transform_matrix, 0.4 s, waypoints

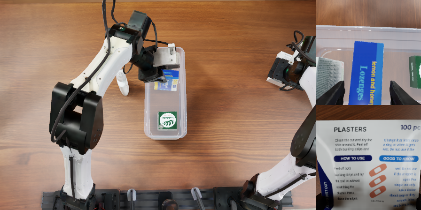R 403 -411 67, 39 -16 -90, -44 -90 -3, 72. L 390 5 116, -6 -55 -83, -100 1 6, 46. Camera 31 27 911, 30 0 -95, -2 -100 0
right matrix: 0.808 -0.437 0.394 0.403 -0.408 -0.899 -0.161 -0.411 0.425 -0.031 -0.905 0.067; gripper: 0.072
left matrix: 0.026 -0.998 -0.055 0.390 -0.834 0.008 -0.551 0.005 0.551 0.060 -0.833 0.116; gripper: 0.046

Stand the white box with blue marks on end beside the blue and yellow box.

right matrix: 0.743 -0.327 0.584 0.372 -0.309 -0.942 -0.134 -0.341 0.593 -0.081 -0.801 0.091; gripper: 0.067
left matrix: 0.053 -0.997 -0.059 0.382 -0.822 -0.010 -0.570 -0.001 0.567 0.079 -0.820 0.166; gripper: 0.048
